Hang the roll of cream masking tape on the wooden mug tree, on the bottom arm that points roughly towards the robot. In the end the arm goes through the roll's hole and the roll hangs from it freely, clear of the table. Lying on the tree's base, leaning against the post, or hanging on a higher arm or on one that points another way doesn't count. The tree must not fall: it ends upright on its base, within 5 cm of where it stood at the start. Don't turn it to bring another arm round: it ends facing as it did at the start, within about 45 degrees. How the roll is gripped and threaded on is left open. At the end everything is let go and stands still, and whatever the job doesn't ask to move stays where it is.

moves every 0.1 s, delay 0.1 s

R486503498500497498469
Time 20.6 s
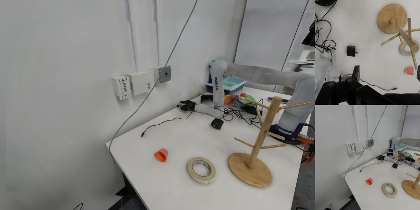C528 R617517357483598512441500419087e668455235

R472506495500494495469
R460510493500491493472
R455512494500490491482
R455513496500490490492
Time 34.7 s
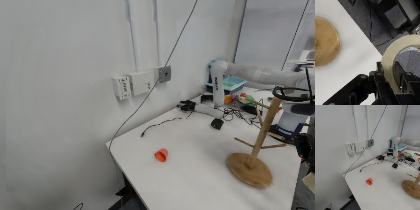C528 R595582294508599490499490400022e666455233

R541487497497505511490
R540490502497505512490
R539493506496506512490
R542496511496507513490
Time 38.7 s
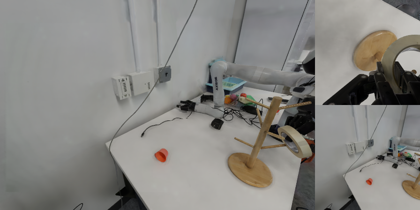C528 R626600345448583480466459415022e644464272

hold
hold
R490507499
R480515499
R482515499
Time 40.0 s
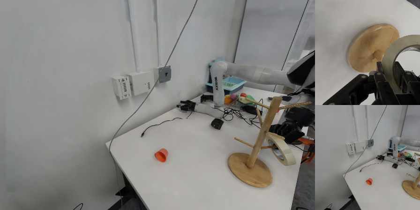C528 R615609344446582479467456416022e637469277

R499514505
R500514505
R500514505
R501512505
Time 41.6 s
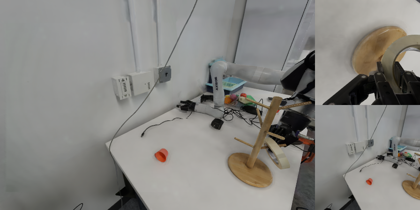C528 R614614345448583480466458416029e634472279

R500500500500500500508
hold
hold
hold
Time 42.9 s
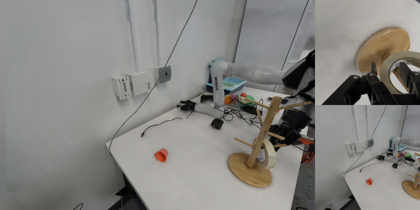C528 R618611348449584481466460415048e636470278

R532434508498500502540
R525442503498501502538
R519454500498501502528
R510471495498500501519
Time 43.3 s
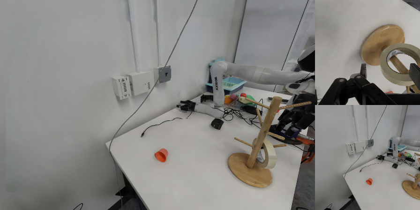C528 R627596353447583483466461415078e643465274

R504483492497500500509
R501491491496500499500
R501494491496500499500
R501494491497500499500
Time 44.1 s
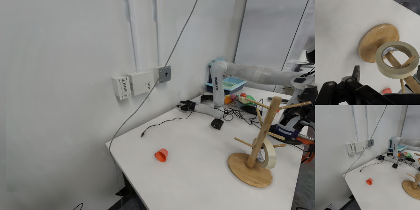C528 R628592352448583480466459416087e646463271

R499498498
R500501498
R500502498
R501502498
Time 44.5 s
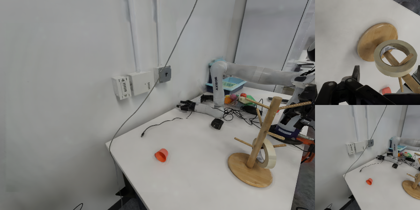C528 R628591351448583480466458416087e647463270

hold
hold
hold
hold
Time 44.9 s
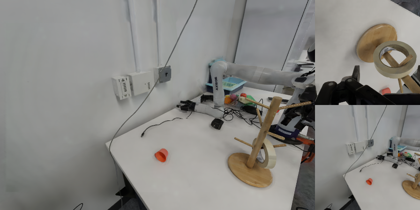C528 R628591351448583480466458416087e647463270

hold
hold
hold
hold
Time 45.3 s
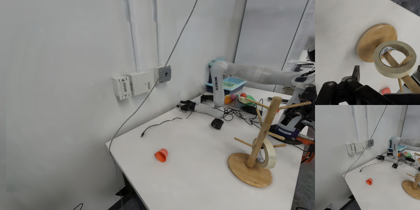C528 R628591351447583480466458416087e647463270

hold
hold
hold
hold
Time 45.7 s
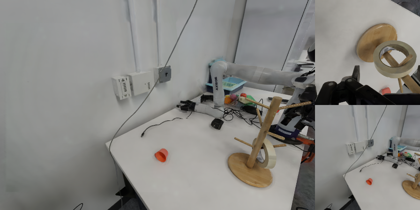C528 R628591351448583480466458416087e647463270

hold
hold
hold
hold
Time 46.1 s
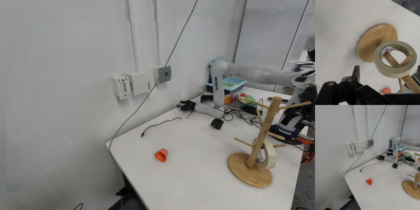C528 R628591351448583480465458416087e647463270

done
